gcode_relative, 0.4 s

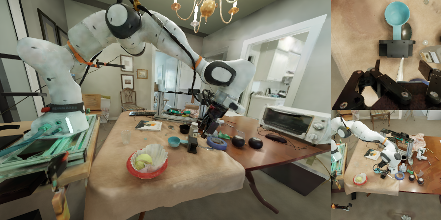R 583 -324 99, -22 28 -94, 61 79 10, 79. Camera 188 -659 323, 46 86 -24, 89 -46 6

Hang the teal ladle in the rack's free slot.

G91 G1 X-0.3 Y-0.6 Z-0.6 A0.0 B0.0 C0.0 S79.7
